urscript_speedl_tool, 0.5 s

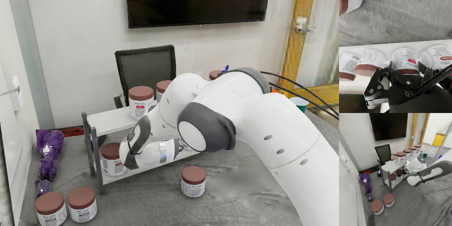R -105 727 999, -20 82 53, -93 1 -37, 86. Camera 843, 0 48 88, 100 0 0

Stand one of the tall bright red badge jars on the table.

speedl(in_tool([-0.001, 0.000, -0.001, 0.00, 0.00, 0.00]), a=5)
rq_move(122)
